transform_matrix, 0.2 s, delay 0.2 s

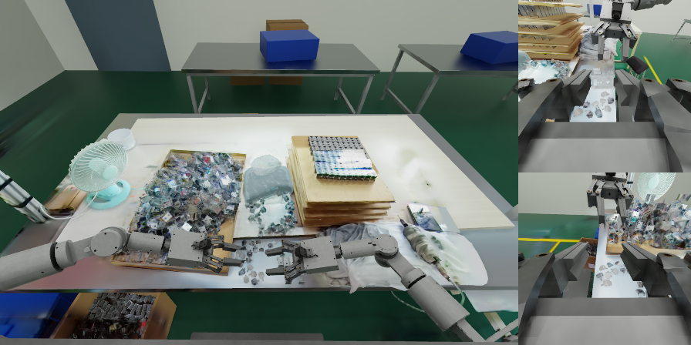R 410 -37 144, 0 94 -35, 100 1 2, 47. L 424 70 160, 6 -91 -42, -100 -9 4, 34. Base. Camera 105 2 851, 71 0 -71, 1 -100 1
right matrix: -0.026 1.000 -0.004 0.410 0.353 0.013 0.935 -0.037 0.935 0.023 -0.354 0.144; gripper: 0.047
left matrix: 0.076 -0.995 0.059 0.424 -0.412 -0.086 -0.907 0.070 0.908 0.045 -0.417 0.160; gripper: 0.034
base: 0.000 0.000 0.000

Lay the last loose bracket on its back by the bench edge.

right matrix: -0.018 1.000 -0.005 0.410 0.173 0.008 0.985 -0.025 0.985 0.017 -0.173 0.155; gripper: 0.049
left matrix: 0.024 -0.999 0.032 0.419 -0.224 -0.037 -0.974 0.058 0.974 0.016 -0.224 0.173; gripper: 0.029
